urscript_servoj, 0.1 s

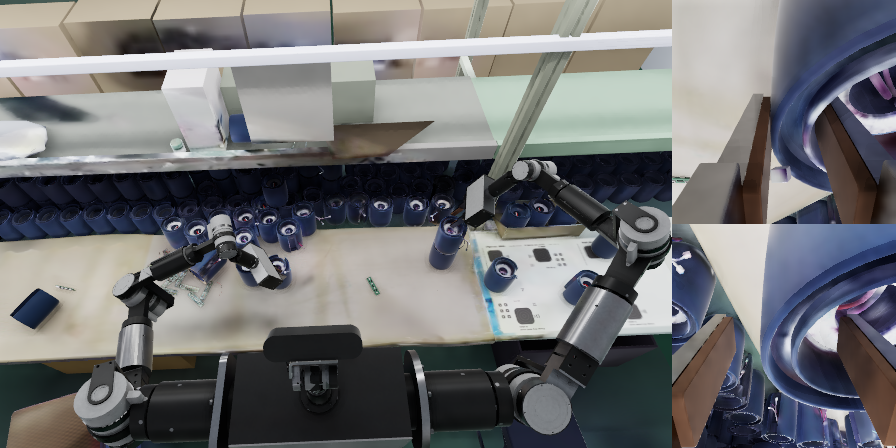R joints 27 53 -39 -69 140 65 119, 579 -435 223, 11 41 -91, -97 26 -1, 41. L joints 16 74 -22 -97 110 -85 -15, 460 151 110, 21 -36 -91, 86 50 0, 16. Camera -157 -49 1288, 57 0 -82, -3 -100 -3
servoj([0.4693, 0.9181, -0.6888, -1.1968, 2.4502, 1.1317, 2.0709]) # right
rq_move(112) # right
servoj([0.2731, 1.2857, -0.3914, -1.6952, 1.9224, -1.4823, -0.2583]) # left
rq_move(200) # left

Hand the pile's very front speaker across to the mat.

servoj([0.4975, 0.9174, -0.6855, -1.1840, 2.4568, 1.1692, 2.0719]) # right
rq_move(107) # right
servoj([0.2420, 1.3065, -0.4033, -1.6935, 1.9017, -1.5087, -0.2785]) # left
rq_move(255) # left
